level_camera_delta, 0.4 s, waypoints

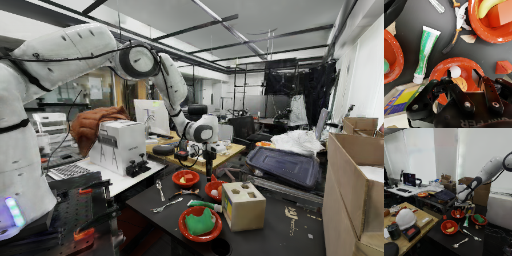R 92 432 775, -1 100 1, 13 -1 99, 49. Camera 548, 0 20 98, 100 0 0

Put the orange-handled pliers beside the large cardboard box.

R440506505499537499498
